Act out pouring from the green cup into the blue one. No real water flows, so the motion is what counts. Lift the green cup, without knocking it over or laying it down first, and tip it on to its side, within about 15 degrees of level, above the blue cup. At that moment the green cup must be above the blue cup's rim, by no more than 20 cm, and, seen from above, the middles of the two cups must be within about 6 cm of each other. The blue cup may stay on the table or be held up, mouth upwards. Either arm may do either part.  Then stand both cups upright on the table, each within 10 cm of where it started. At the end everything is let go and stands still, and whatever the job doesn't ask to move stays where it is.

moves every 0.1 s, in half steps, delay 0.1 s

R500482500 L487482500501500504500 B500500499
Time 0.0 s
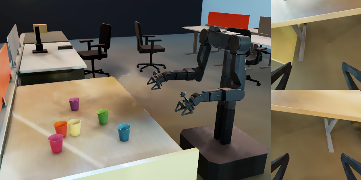C519 R531684793415549480468485594099e642665838 L576688667423553465469515594099e690665697

R502468501 L473458497501500509500
R500440500 L453430497504502514500
R497424501 L432402496506502521500
R494404500 L415386495506502527500
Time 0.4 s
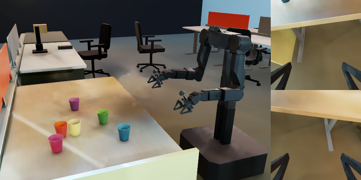C519 R533679793417552480468485594099e641665838 L572683667421551467469512594100e687664696

R490392505498500506500 L410392499506502525500
R489398507497500508500 L413416500508502522500
R490410509497500508500 L418436500508502520500
R494436506 L437468500507500511500
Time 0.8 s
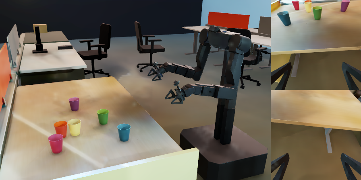C519 R532662792417551480468485594099e637664838 L556664666412538470469504595100e673662694

R493448508 L449482502506500506500
R496470507 L470492502
R495484509 L484496503
R497492509 L494498504
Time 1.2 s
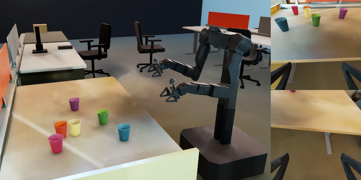C519 R532655792416550479468485594099e635663838 L548660665411535471469500595100e666660694

R497494509 L494496504
R495494509 L494494504
R495494509 L494494504
R496494507 L494494504
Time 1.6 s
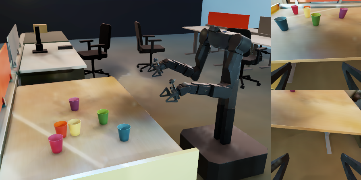C519 R532655793416550479468485594099e635663838 L548661666411536471469500595100e666660694

R499496502 L496496501
hold
hold
hold
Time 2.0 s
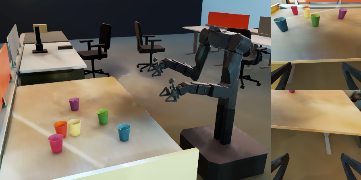C519 R532654793416550479468485594099e634663839 L547660666411535472470499595100e665660694

hold
B505500500
B510500500
B515500500
B518500500
B520500500
B520500500
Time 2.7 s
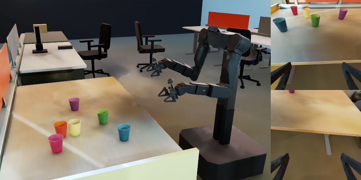C519 R529654792416550479468485594099e632663838 L544660665411535472470499595100e662660693

B520500500
B520500500
B520500500
B521500500
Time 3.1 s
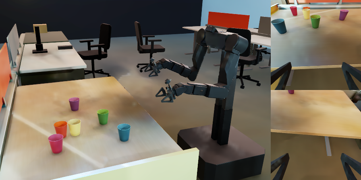C519 R524654791416550479468485594099e627663836 L540660663411535472470499595100e658660692

B521500500
B521500500
B521500499
B520500500
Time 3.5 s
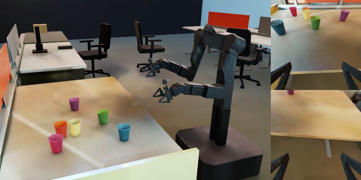C519 R520654789416550479468485594099e622663835 L535660662411535472470499595100e653660690

B520500500
B520500500
B520500500
B520500500
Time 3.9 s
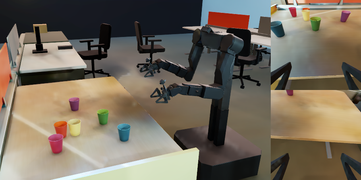C519 R515654788416550479468485594099e618663833 L531660660411535472470499595100e648660689

B520500500
B520500500
B521500500
B521500500
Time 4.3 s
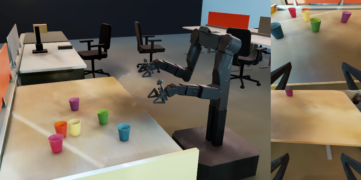C519 R511654786416550479468485594099e613663832 L526660659411535472470499595100e644660687

B521500500
B521500500
B520500500
B520500500
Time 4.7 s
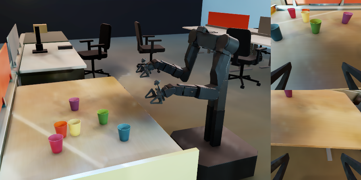C519 R506654785416550479468485594099e608663830 L521660657411535472470499595100e639660685

B520500500
B520500500
B520500500
B520500500
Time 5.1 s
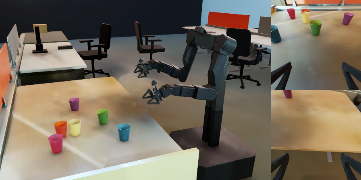C519 R501654783416550479468485594099e604663828 L517660656411535472470499595100e635660684

B521500500
B521500500
B521500500
B521500500
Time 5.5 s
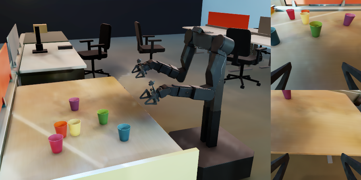C519 R497654782416550479468485594099e599663827 L512660654411535472470499595100e630660682

B520500500
B520500500
B520500500
B520500500
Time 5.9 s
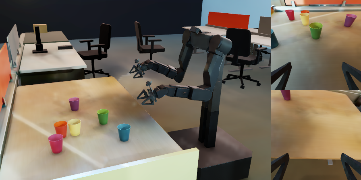C519 R492654780416550479468485594099e595663825 L507660652411535472470499595100e625660681

B520500500
B520500500
B520500500
B521500500
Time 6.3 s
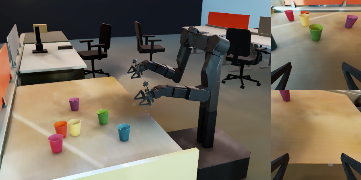C519 R487654778416550479468485594099e590663824 L503660651411535472470499595100e621660679

B521500500
B521500500
B521500500
B520500500
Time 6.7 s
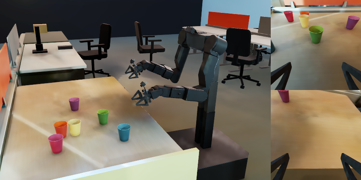C519 R483654777416550479468485594099e585663822 L498660649411535472470499595100e616660678

B520500500
B520500500
B520500500
B520500500
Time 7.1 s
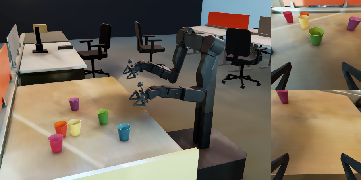C519 R478654775416550479468485594099e581663821 L493660648411535472470499595100e611660676

B520500500
B521500500
B521500500
B521500500
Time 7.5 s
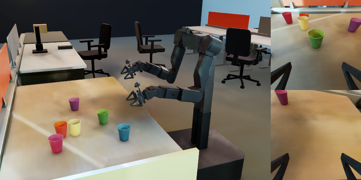C519 R473654774416550479468485594099e576663819 L489660646411535472470499595100e607660674

B520500500
B520500500
B520500500
B520500500
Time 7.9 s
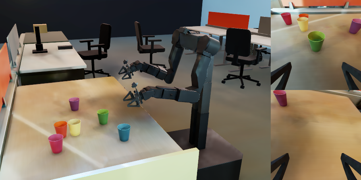C519 R469654772416550479468485594099e571663817 L484660645411535472470499595100e602660673

B521500500
B521500500
B521500500
B520500500
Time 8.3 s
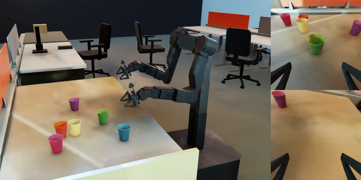C519 R464654771416550479468485594099e567663816 L480660643411535472470499595100e597660671

B520500500
B520500500
B520500500
B520500500
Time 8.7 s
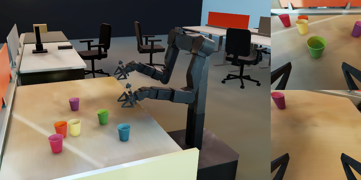C519 R459654769416550479468485594099e562663814 L475660641411535472470499595100e593660670

B521500500
B521500500
B521500500
B521500500
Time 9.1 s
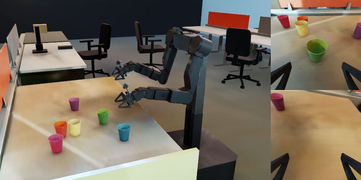C519 R455654767416550479468485594099e557663813 L470660640411535472470499595100e588660668

B520500500
B520500500
B520500500
B520500500
